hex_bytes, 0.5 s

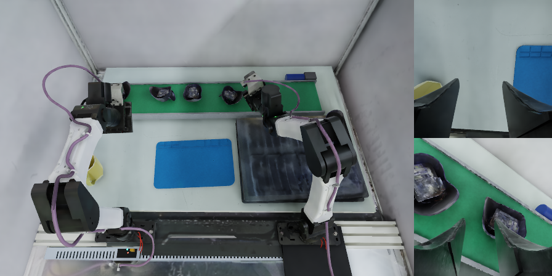R 173 833 684, -26 32 91, 83 -41 37, 37. L -311 776 493, -2 84 55, 100 0 4, 56. Camera 950, -2 86 50, 100 2 0

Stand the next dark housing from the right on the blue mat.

7638138CB8087EB7FF937800800800800800800566
